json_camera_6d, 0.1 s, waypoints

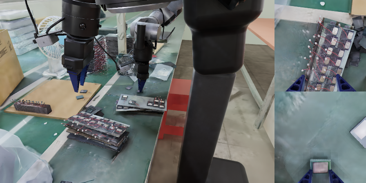R 12 -10 930, -13 88 46, -19 -48 86, 22. L -172 -17 551, -24 83 50, 12 -49 86, 40. Camera 461, 0 -87 -49
{"right": {"position": [0.012, -0.010, 0.930], "rotation": [-0.973, -0.026, -0.231, -0.191, -0.479, 0.857], "gripper": 0.022}, "left": {"position": [-0.172, -0.017, 0.551], "rotation": [-0.964, -0.266, -0.018, 0.119, -0.490, 0.864], "gripper": 0.040}}

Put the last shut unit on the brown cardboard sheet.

{"right": {"position": [0.025, -0.056, 0.906], "rotation": [-0.956, -0.107, -0.273, -0.191, -0.482, 0.855], "gripper": 0.011}, "left": {"position": [-0.172, -0.017, 0.552], "rotation": [-0.964, -0.266, -0.019, 0.117, -0.489, 0.864], "gripper": 0.041}}
